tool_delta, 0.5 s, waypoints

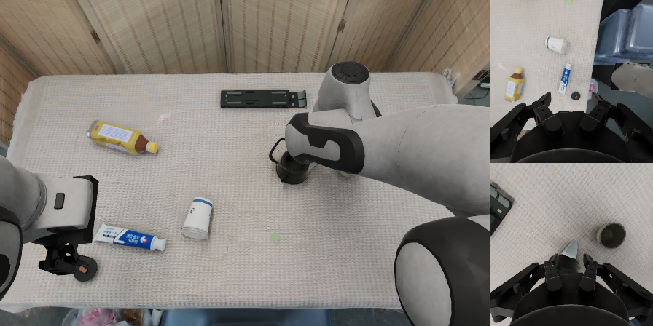R 187 794 368, 0 100 -3, 70 -2 -71, 54. L -295 559 99, 0 100 -1, 8 -1 -100, 85. Camera 855, -1 92 39, 100 2 0

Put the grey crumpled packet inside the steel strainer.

R504497536502503500499
